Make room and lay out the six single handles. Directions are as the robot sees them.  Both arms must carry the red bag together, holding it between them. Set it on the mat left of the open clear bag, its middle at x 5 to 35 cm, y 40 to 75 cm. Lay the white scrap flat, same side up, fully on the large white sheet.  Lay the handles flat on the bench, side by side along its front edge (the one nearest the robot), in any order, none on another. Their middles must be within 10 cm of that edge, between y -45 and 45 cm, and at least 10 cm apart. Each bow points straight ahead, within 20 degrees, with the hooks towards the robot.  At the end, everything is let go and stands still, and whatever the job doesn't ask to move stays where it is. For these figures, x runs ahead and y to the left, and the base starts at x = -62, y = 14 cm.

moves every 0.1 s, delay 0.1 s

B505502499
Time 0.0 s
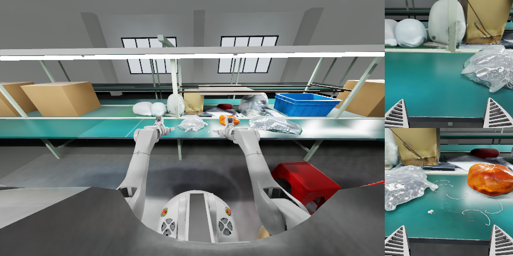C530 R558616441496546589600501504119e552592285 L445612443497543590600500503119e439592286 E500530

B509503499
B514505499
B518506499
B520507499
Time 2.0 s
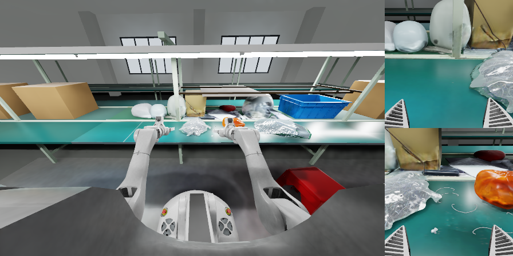C530 R556613443496546589600501504119e550589287 L443609445497543590600500503119e437589288 E500530

B521508500
B521508500
B521508499
B521508499
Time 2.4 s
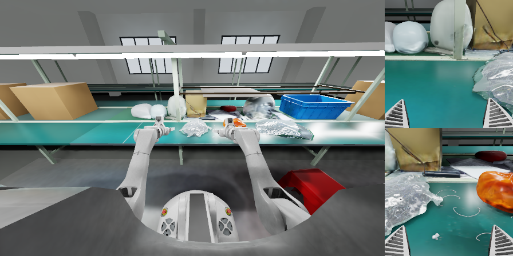C530 R562617446497546589600501503119e555593290 L449613448498543590600500502119e442592291 E500530

B521508500
B521508499
B521508499
B521508499
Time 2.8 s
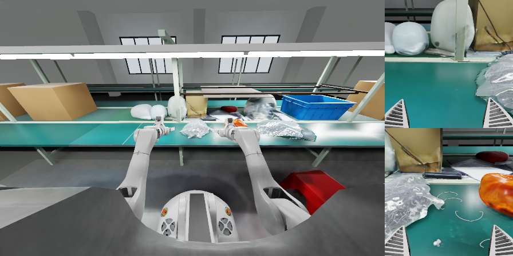C530 R558616443497546589600501503119e551592287 L445612445498543590600500502119e438592288 E500530

B521509500
B521509500
B521509499
B521508499
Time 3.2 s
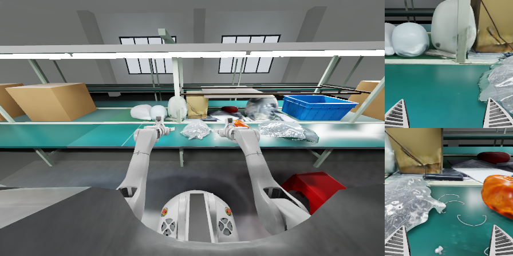C531 R558619440497546589600501502119e550595284 L446615443499543590600500501119e437594286 E500530

B521508500
B521508500
B521508499
B521508499
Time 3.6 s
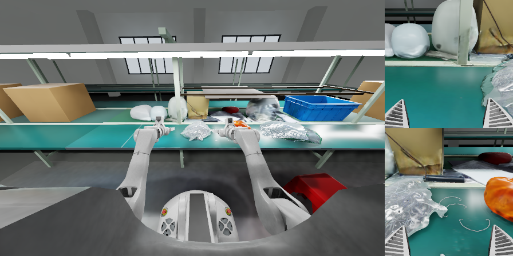C529 R556615444497546589600501503119e548591288 L443611447498543590600500502119e435591290 E500530

B521508500
B521508500
B521508499
B521508499
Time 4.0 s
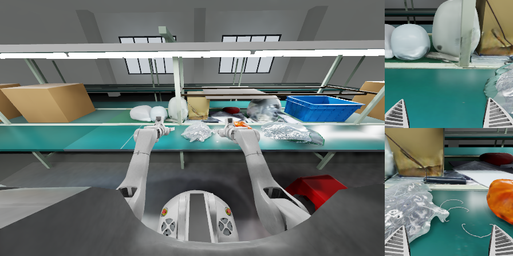C530 R557617444495546589600501505119e553593288 L444613444496543590600500504119e440593287 E500530

B521508499
B521508500
B521508500
B521509499
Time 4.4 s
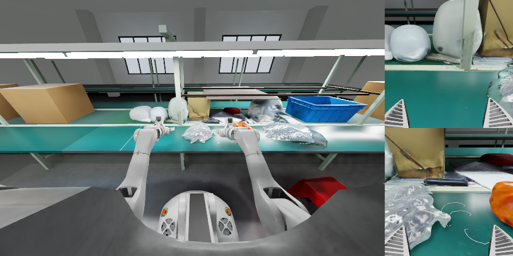C530 R558614441497546589600501503119e552590285 L446610443498543590600500502119e439590286 E500530

B521509499
B521509499
B521508500
B521508500
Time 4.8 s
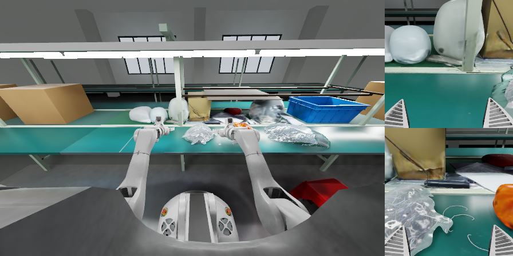C530 R553616445496546589600501505119e549592289 L440612446497543590600500504119e435591288 E500530

B521508499
B521508499
B521508500
B521508500
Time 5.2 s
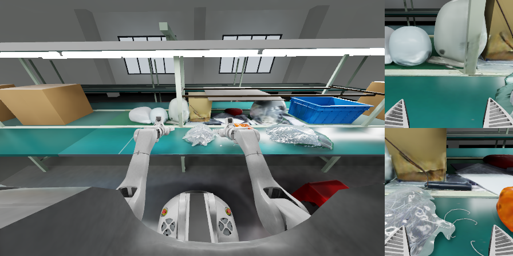C530 R558615440497546589600501504119e552591284 L446611442498543590600500503119e439591285 E500530

B521508499
B521508499
B521508500
B521508500
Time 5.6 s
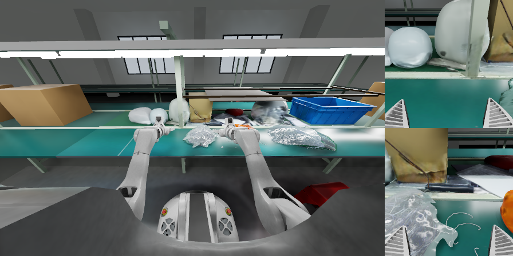C530 R557618443497546589600501503119e549594287 L444614446498543590600500502119e436593288 E500530

B521508499
B521508499
B521509499
B521509500
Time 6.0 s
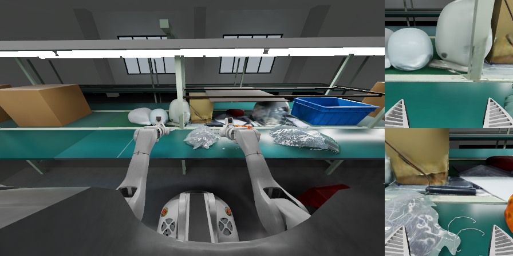C530 R560619441497546589600501504119e554595285 L447615443498543590600500502119e440594286 E500530

B521509500
B521508499
B517506500
B512505500
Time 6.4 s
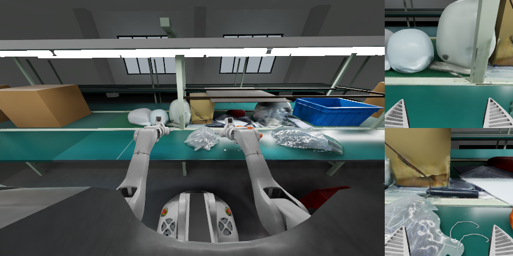C529 R555613447497546589600501503119e549589290 L443609449498543590600500502119e436589291 E500530

B507503500
hold
hold
hold
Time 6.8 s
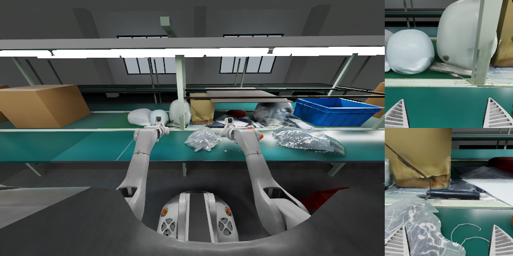C530 R558613441497546589600501504119e553589286 L445609443498543590600500502119e437588286 E500530

hold
R502500502499499496500 L505501497498504501500
R504500503497497492500 L509502493497508501500
R506498505495495486500 L514501489496513501500
R510496506494494483500 L517502486495516502500
R512496505493493482500 L516502482495518504500
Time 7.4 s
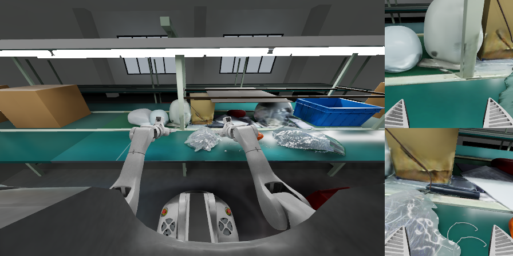C530 R558614442499552585598485511119e558587290 L452611439512549587599501486119e430586286 E500530

R514496504492493482500 L515500479496518505500
R513496503492493483500 L514499476496517505500
R514495502492493484500 L515500474496517506500
R514496499491492485500 L514499471497517507500
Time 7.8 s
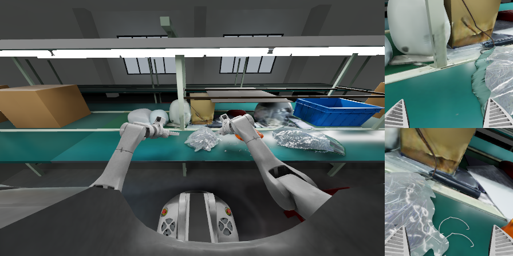C530 R560615442502562579590465526119e567581298 L460611429530555578592505461119e417581285 E500530

R514496498491492485500 L512497469498517507500
R513494500495496490500 L506498480499510505500
R512494500495496492500 L505499479498509506500
R507499495492493490500 L512498470497512507500
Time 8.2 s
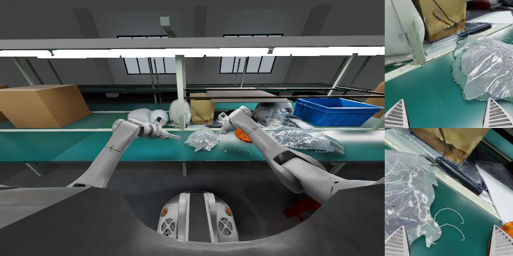C530 R562615440504569572580455539119e575575305 L465610419539560570582511444119e407575284 E500530

R509496497494494492500 L507496476498510506500
R510494498494494493500 L505495476499509507500
R507499494492492492500 L507495469498510508500
R508496496493494493500 L506495471497509508500
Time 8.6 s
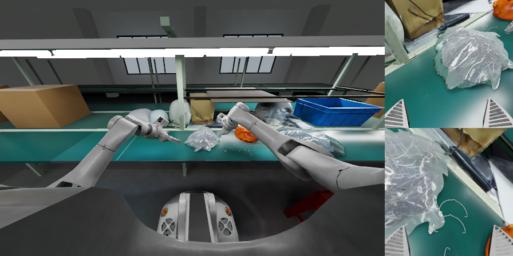C530 R563618436505577564569451553119e581568309 L469609407543566562572517433119e401569283 E500530

R508494496494494493500 L504495471497508509500
R504497493492492493500 L505492468497508510500
R504496494493493494500 L504492471497508509500
R505493495493493495500 L503491471497508509500
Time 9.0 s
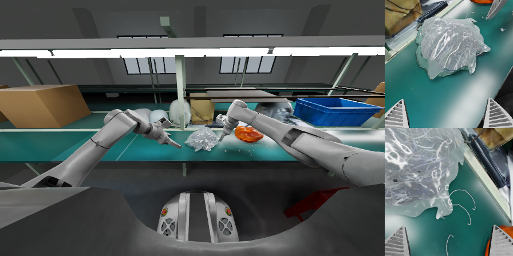C530 R565618433507583555559452565119e586560314 L472608395541574554561521424119e395561284 E500530

R502497492492491495500 L503491468497508510500
R503495494493492496500e506484506 L502491471497507509500
R502496493493491496500 L502490472497508509500
R501501488491490496500 L502490469497508510500
